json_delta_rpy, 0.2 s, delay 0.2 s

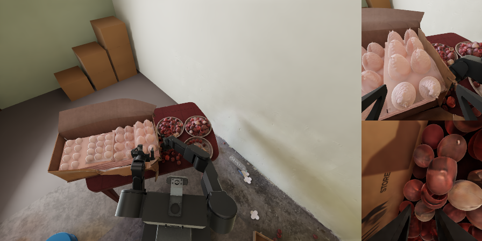R 501 148 23, -4 33 -94, 60 -74 -29, 34. L 364 247 284, 93 2 -36, 3 -100 1, 99. Camera -110 -20 1204, 63 4 -78, 7 -100 1

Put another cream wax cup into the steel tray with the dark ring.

{"right": {"position": {"x": -1.0, "y": -0.9, "z": -0.9}, "grip": 0.25}}
